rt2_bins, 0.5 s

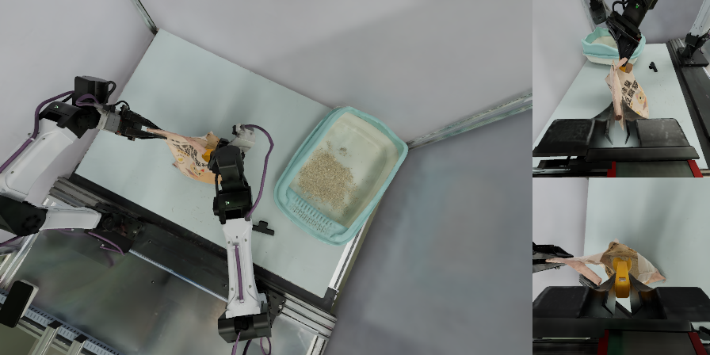R 384 23 223, 50 61 -61, 24 -78 -58, 21. L 363 189 253, 19 -97 -12, -98 -18 -13, 11. Camera 313 -176 907, 11 4 -99, 44 -90 1

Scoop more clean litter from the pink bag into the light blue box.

0 103 122 134 136 96 127 255 99 123 133 133 98 127 255
